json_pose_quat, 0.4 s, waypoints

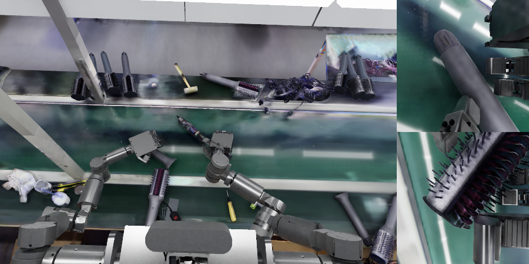R 533 -117 51, -19 5 -98, -72 67 17, 84, tips -59 -42 149, -87 -147 147, -51 -145 140, -6 -90 63. L 539 215 35, 9 10 -99, 84 -55 2, 29, tips -56 88 123, -63 131 123, -32 135 121, -11 105 33. Camera -14 -9 1227, 48 -1 -87, 3 -100 2
{"right": {"position": [0.533, -0.117, 0.051], "rotation": [0.075, 0.400, -0.912, -0.060], "gripper": 0.084, "thumb": [-0.059, -0.042, 0.149], "index": [-0.087, -0.147, 0.147], "middle": [-0.051, -0.145, 0.140], "ring": [-0.006, -0.090, 0.063]}, "left": {"position": [0.539, 0.215, 0.035], "rotation": [0.022, -0.876, -0.476, -0.066], "gripper": 0.029, "thumb": [-0.056, 0.088, 0.123], "index": [-0.063, 0.131, 0.123], "middle": [-0.032, 0.135, 0.121], "ring": [-0.011, 0.105, 0.033]}}

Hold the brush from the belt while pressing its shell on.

{"right": {"position": [0.533, -0.117, 0.052], "rotation": [0.069, 0.403, -0.911, -0.063], "gripper": 0.050, "thumb": [-0.060, -0.043, 0.149]}, "left": {"position": [0.541, 0.215, 0.040], "rotation": [0.021, -0.876, -0.477, -0.066], "gripper": 0.027, "thumb": [-0.057, 0.088, 0.123], "index": [-0.062, 0.130, 0.122], "middle": [-0.032, 0.135, 0.120]}}
